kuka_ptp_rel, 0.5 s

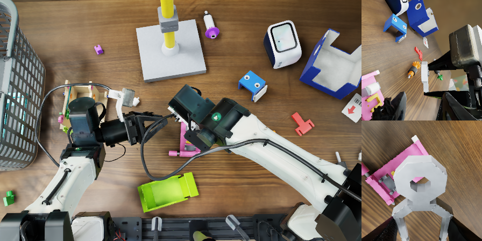R joints 47 95 74 -58 9 -5, 250 -23 136, 24 2 -97, 76 -63 18, 48. L joints 0 77 24 16 69 -26, 267 92 168, 31 -93 -20, -44 -32 84, 34. Camera 44 41 903, 29 0 -96, -2 -100 0

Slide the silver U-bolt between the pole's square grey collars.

R: PTP_REL {A1 0.12, A2 0.37, A3 0.87, A4 0.05, A5 0.75, A6 -1.90}
R: GRIP(4.5)
L: PTP_REL {A1 -0.93, A2 1.81, A3 -0.13, A4 3.42, A5 0.45, A6 -2.72}
